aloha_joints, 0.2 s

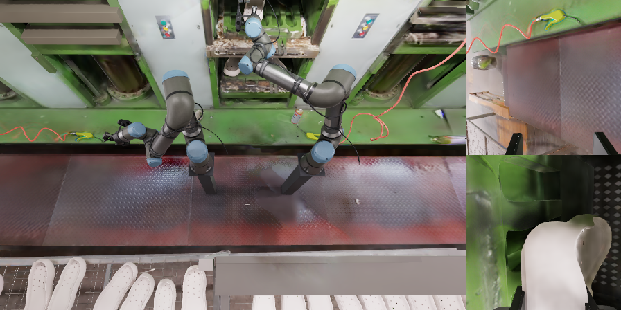R joints -35 -109 -71 -47 40 -51, 692 42 809, 89 -6 -46, 46 -2 89, 44. L joints 15 -90 -145 15 75 100, 72 881 481, 8 77 -63, -1 -63 -78, 61. Camera -500 153 1663, 38 0 -92, 0 -100 0
[0.263, -1.575, -2.532, 0.269, 1.308, 1.748, 0.70, -0.611, -1.908, -1.237, -0.823, 0.698, -0.897, 0.51]

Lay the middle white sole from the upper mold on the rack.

[0.263, -1.575, -2.532, 0.269, 1.308, 1.748, 0.70, -0.609, -1.904, -1.236, -0.824, 0.698, -0.897, 0.05]
